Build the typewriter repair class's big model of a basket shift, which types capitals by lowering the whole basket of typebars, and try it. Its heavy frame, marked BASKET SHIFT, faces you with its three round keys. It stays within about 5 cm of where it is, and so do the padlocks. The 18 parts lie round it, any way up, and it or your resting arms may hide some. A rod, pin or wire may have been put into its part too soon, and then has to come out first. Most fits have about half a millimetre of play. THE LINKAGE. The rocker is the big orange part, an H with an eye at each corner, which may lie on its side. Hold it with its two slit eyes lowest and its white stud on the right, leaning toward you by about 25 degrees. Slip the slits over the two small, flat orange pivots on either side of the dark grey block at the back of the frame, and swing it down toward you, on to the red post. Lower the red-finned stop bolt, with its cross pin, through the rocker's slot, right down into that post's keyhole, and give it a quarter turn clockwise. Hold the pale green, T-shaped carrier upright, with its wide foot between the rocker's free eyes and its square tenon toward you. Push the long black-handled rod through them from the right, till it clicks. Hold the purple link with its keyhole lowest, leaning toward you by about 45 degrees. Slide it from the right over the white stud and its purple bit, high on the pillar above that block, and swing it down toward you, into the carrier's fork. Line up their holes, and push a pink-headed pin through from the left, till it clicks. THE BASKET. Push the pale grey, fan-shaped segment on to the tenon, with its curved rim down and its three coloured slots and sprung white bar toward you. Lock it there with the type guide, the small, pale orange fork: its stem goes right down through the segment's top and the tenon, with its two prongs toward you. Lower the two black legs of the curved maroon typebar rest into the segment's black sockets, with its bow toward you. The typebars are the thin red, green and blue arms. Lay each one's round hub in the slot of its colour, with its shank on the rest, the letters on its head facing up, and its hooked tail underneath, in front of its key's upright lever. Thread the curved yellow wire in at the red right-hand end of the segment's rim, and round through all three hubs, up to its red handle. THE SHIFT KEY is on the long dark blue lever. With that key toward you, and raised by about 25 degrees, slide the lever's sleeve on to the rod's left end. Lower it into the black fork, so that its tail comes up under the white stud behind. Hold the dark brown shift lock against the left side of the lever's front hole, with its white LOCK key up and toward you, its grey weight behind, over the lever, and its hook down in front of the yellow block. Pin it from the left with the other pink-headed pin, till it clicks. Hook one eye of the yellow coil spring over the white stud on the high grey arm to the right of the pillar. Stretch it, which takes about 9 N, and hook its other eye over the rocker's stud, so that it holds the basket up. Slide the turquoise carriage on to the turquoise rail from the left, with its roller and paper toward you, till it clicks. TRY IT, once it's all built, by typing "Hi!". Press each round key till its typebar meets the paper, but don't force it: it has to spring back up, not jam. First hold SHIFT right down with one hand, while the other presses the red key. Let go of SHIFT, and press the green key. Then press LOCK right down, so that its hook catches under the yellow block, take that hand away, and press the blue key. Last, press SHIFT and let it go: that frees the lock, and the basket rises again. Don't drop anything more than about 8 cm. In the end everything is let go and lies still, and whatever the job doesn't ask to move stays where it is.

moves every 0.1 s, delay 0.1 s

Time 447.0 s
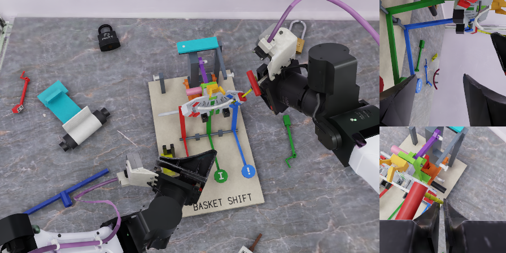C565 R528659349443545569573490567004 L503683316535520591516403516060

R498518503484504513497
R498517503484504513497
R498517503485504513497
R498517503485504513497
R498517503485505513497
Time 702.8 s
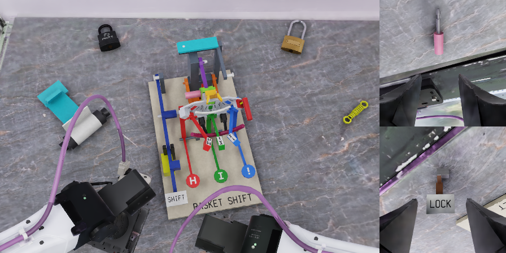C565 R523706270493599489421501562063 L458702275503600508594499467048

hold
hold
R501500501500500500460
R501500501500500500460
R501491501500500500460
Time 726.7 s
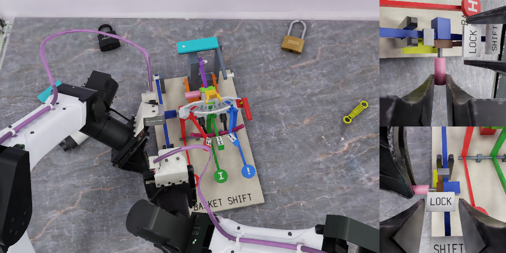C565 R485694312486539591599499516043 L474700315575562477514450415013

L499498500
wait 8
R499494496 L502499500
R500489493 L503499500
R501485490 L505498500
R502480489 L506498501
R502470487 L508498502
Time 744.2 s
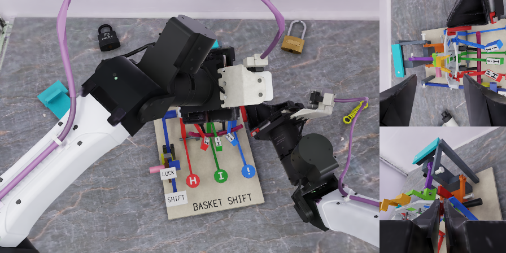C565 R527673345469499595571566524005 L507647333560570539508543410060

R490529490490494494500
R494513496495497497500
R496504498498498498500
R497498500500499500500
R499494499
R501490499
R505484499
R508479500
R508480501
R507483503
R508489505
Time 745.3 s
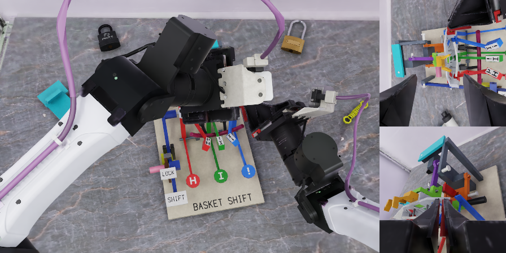C565 R527670344465501594571566526005 L507647333560570539508543410060

R508491505
R508488506
R508487506502502501500
R507487506503502501500
R505489503
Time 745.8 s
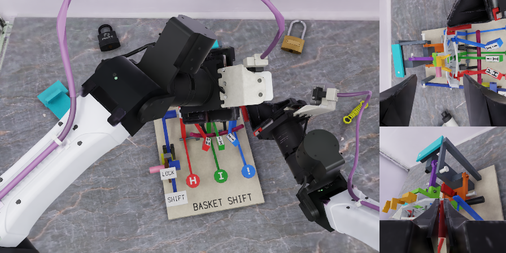C565 R528669345466501594571566525005 L507647333560570539508543410060

R502494501
hold
hold
hold
hold
R514507503495505497512
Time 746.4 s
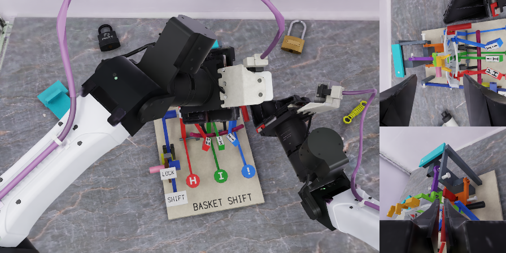C565 R529668345467500594571566525005 L507647333560570539508543410060

R527513506490509495512
R527514506490509494509
R532519506487511493514
R535527506484513491514
R531527505485511492509
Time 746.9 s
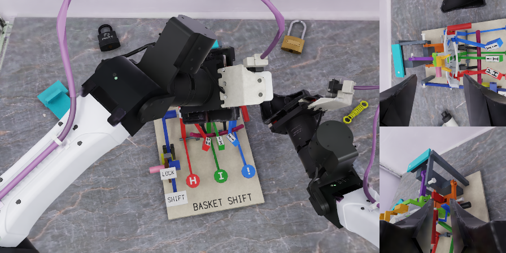C565 R537670347475510596575565513029 L507647333560570539508543410060

R536528505484513491514
R538530505483513490513
R532526504486512491510
R536526504485513490507
R538529503483513489506
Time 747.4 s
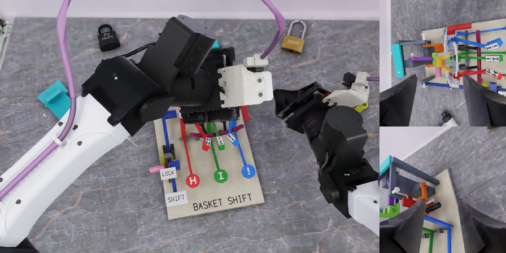C565 R549676349489526596580560493044 L507647333560570539508543410060

R534526503485512490500
R538530503484513489500
R539537502481513489500
R534534501483511490500
R539534501482513489500
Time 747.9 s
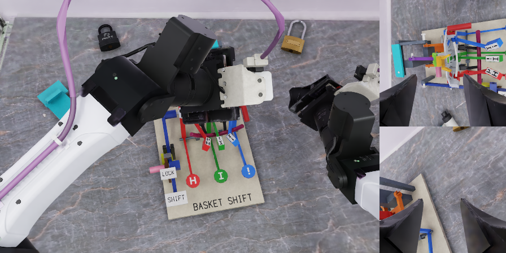C565 R561681352505540591582551473048 L507647333560570539508543410060

R540533500481513489500
R534529500484512490500
R538531500482513489500
R540534498481513489500
R535530498483511490500
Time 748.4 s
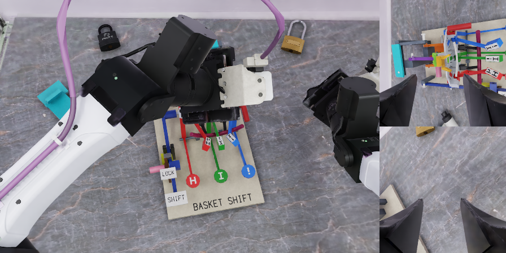C565 R572687354519553583580540456048 L507647333560570539508543410060

R540531497482513489500
R541532495480514488500
R535527496483511490500
R537529495482512490500
R536529491482511490500
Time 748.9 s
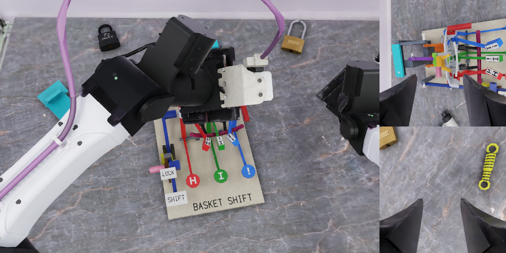C565 R584693357534562571576527440048 L507647333560570539508543410060

R535528493482511490500
R527524492485509491500
R523522490486508492500
R521519490487507492500
R521518492488507492500
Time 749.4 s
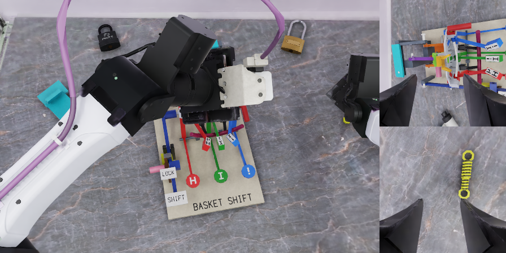C565 R592697358543567560571515431048 L507647333560570539508543410060

R521518491489507493500
R519519489489506493500
R517518489489505493500
R517517491489505493500
R516516492489505494500
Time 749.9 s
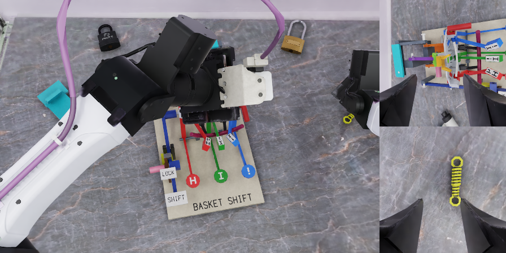C565 R597700358548569554568509427048 L507647333560570539508543410060

R515515491490505494500
R512514489491504494500
R509513488492503495500
R508512489493502495500
R507512489493502496500
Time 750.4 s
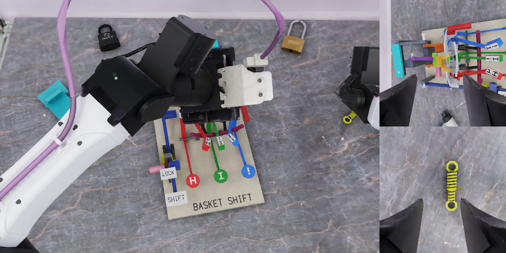C565 R598700359550570551567507426048 L507647333560570539508543410060

R507512490493502495500
R506512490493502496500
R504509492495501497500
R502505495497501498500
hold
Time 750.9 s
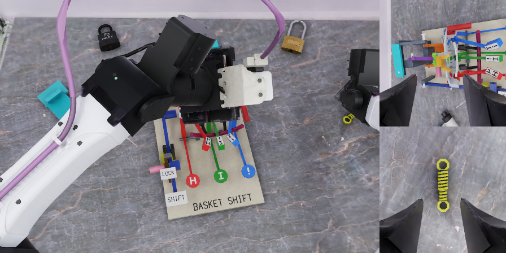C565 R600703356554571546565499424048 L507647333560570539508543410060

hold
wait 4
R500503501
R501506502
R502507502
R502509504
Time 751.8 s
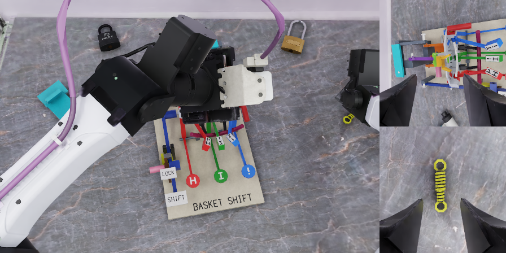C565 R601704356555571545565498424048 L507647333560570539509543410060

R502509505
R503508506
R504508506
R505508506502499501500
R505507506
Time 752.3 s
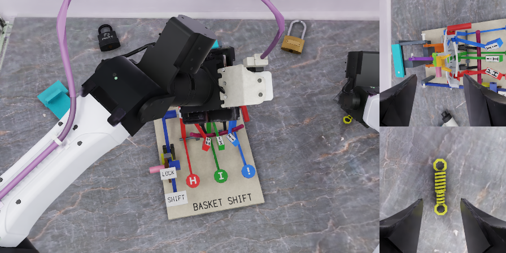C565 R601707357555571544565497424048 L507647333560570539509543410060

R504508506
R503510506
R502509506502499502500
R502510506502499502500
R502510506502499502500
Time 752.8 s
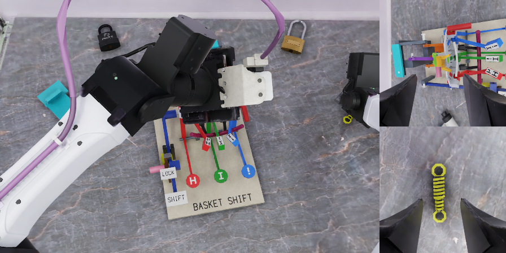C565 R603709357556571544564497424048 L507647333560570539509543410060

R501509507502498502500
R502509507502498502500
R503508508502498503500
R502506508502499503500
R503506508503499503500
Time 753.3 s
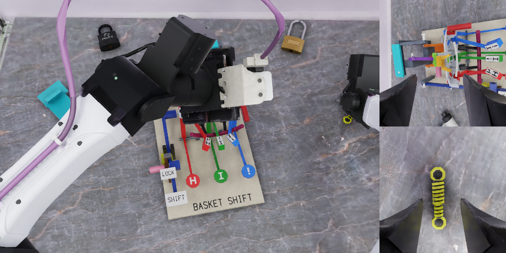C565 R605712358555571543564496424048 L507647333560570539509543410060

R502505510503498502500
R502502511504498502500
R503503512504498502500
R503503512504498502500
R502502512504498502500
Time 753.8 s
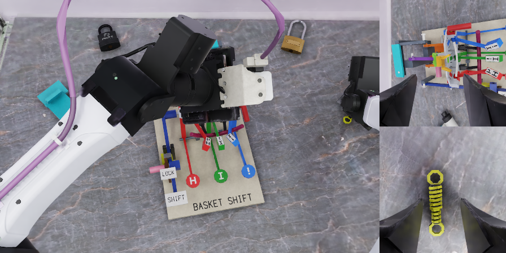C565 R606714358555571543564496424048 L507647333560570539509543410060

R501500511504498502500
R500498511504498502500
R499496511504499502500
R499496511504499502500
R499497510504499502500
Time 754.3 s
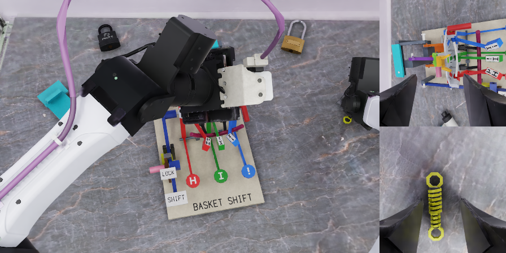C565 R606715359555571543565496424048 L507647333560570539509543410060

R500497509504499502500
R500497507503499502500
R500498505
R499499503
hold
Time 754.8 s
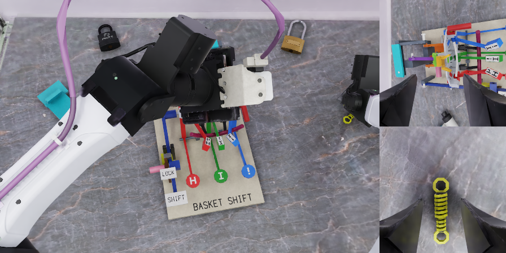C565 R606714361553571546565500424048 L507647333560570539509543410060

hold
hold
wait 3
R499500499499500499460
R497500499499500499460
R497491499499500499464
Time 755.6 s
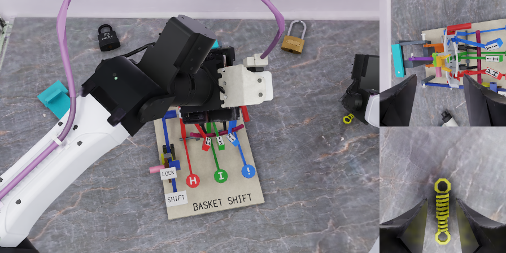C565 R606715362553571546566500424015 L507647333560570539509543410060

R499482499499500499486
R500474498499500499486
R500466498500500499486
R500469497
R500472497
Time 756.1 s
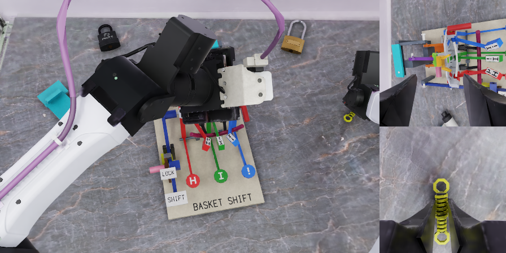C565 R606712362553572545566499424015 L507647333560570539509543410060

R500477498
R500482498
R500484499
R500488501
R500494501
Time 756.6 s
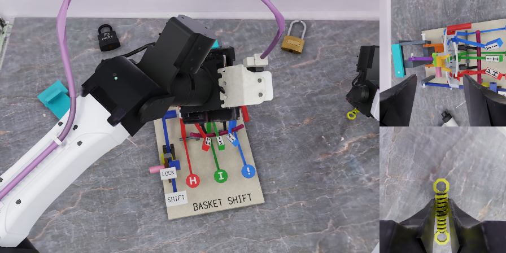C565 R606706361553571546566500425015 L507647333560570539509543410060

hold
R500503499
R500503499
R500503499
R500503500
R500503500
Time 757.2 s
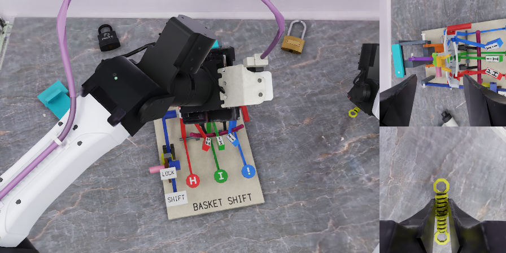C565 R606705361553571546565500424015 L507647333560570539509543410060

R500503500
R500502500
R500503500
R499503500
R500503500
R500502500
R500503500
R500502500
R500502500
R500502500
R500502500
R500502500
R487500499497503508490
R474499499494505515490
R462496499491507521490
R454496497489508526490
R451500490486508528490
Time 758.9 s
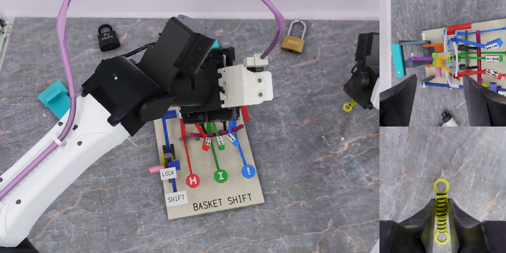C565 R599701365547577543562505422016 L507647333560570539509543410060

R450504483484509530490
R449505480483509531490
R448504479483510531490
R447501481483510531490
R446498481483510531490
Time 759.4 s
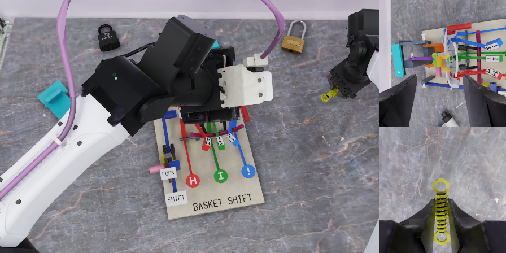C565 R584700365524592530553513416016 L507647333560570539509543410060

R446496481483510531490
R446495481482510531490
R446494481482510531490
R446493482482510531490
R445491481482510531490
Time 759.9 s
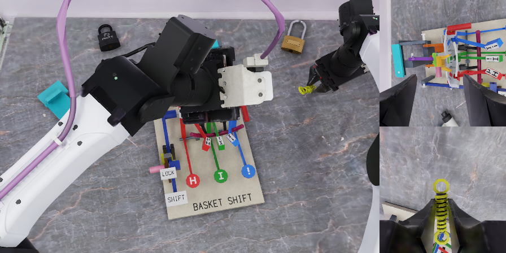C565 R568698366498598518540518410016 L507647333560570539509543410060

R445489481482510531490
R445487483482510532490
R445486484482510532490
R446485486482510532490
R446484486482510532490
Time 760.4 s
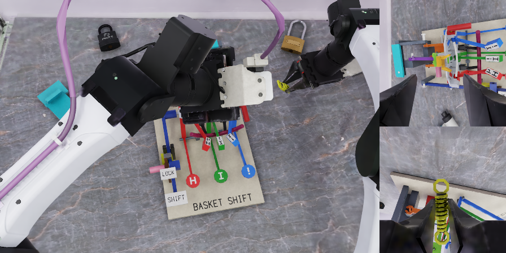C565 R552697364469595507527516405016 L507647333560570539509543410060

R446482487482511532490
R447480489482511532490
R451480490483510531490
R455483491483509529490
R467488491485507523490
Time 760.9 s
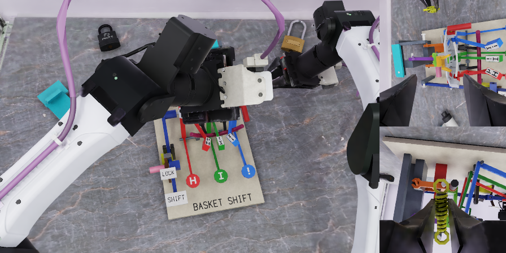C565 R536692363444583501515511402016 L507647333560570539509543410060

R472490492486506520490
R476490493488506518490
R480491493489505516490
R480493492490504513490
R481491492492503511490
